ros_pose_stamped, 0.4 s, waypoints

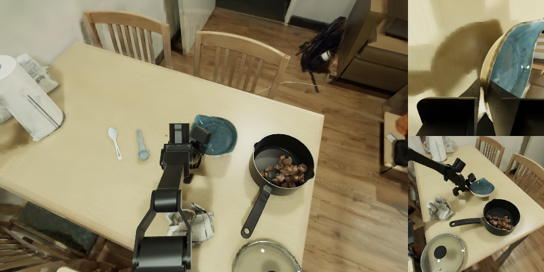R 474 137 56, 59 -11 -80, 79 -11 60, 5. Camera 153 0 765, 48 18 -86, 37 -93 1
pose: {position: {x: 0.4744, y: 0.1365, z: 0.0562}, orientation: {x: 0.718, y: 0.620, z: 0.197, w: 0.245}}
gripper: {position: 0.0045}

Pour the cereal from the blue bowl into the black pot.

pose: {position: {x: 0.4729, y: 0.1364, z: 0.0203}, orientation: {x: 0.718, y: 0.620, z: 0.194, w: 0.250}}
gripper: {position: 0.0000}
